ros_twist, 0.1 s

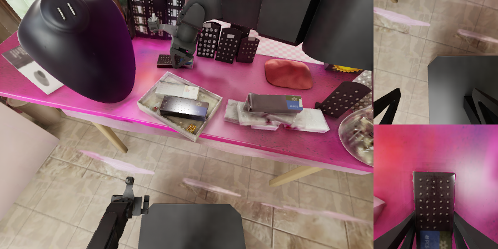R 668 61 15, 1 34 -94, 100 -5 -1, 48. L 284 250 -398, 27 0 -96, -1 -100 0, 99. Base. Camera 217 26 381, 50 0 -87, 0 -100 0

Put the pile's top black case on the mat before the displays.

right_twist: {linear: {x: 0.000, y: 0.000, z: 0.000}, angular: {x: 0.00, y: 0.00, z: 0.00}}
right_gripper: {position: 0.074}
left_twist: {linear: {x: 0.000, y: 0.000, z: 0.000}, angular: {x: 0.00, y: 0.00, z: 0.00}}
left_gripper: {position: 0.099}
cmd_vel: {linear: {x: 0.000, y: 0.000}, angular: {z: 0.00}}
